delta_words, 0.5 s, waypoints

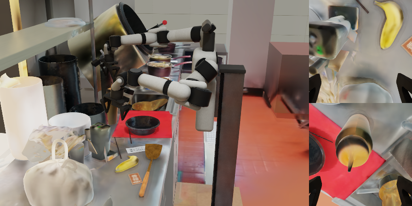R -266 550 1980, -1 100 0, -57 0 82, 89. L -181 587 1459, -14 98 13, 84 18 -52, 89. Camera 978, 0 34 94, 100 0 0

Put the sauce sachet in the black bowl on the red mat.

R right 0 open 1 L right 89 down 49 near 104 tipnear 6 ccw 19 tipright 8
